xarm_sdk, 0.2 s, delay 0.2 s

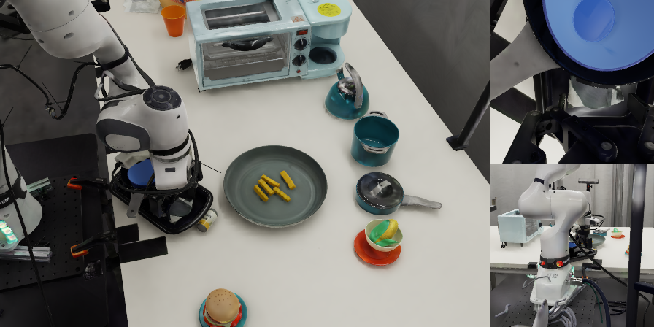R 386 -69 19, 1 0 -100, 79 61 1, 83. Camera 363 -846 1031, 15 65 -75, 97 -23 0
arm.set_servo_cartesian([386.1, -68.8, 19.3, 179.7, 0.2, 127.7])
arm.set_gripper_position(806)

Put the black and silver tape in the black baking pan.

arm.set_servo_cartesian([386.8, -70.3, 32.4, 179.7, 0.2, 127.9])
arm.set_gripper_position(810)
